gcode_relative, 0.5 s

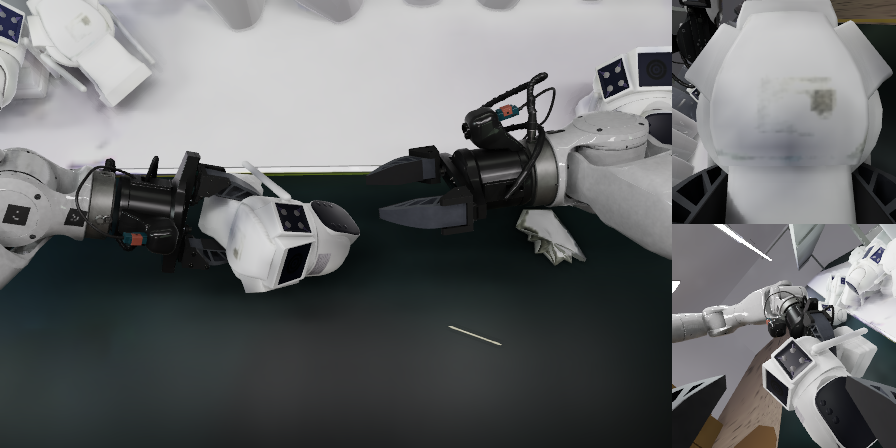R 374 -51 213, -15 99 0, 70 10 -71, 89. L 372 103 133, 1 -90 -44, -73 29 -62, 65. Camera 144 1 836, 31 0 -95, 0 -100 0

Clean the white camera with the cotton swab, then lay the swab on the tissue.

T1 G91 G1 X-53.5 Y-14.4 Z-87.7 A-10.0 B-3.8 C-4.0 S89.5
T2 G91 G1 X0.0 Y0.0 Z0.0 A0.0 B0.0 C0.0 S24.8
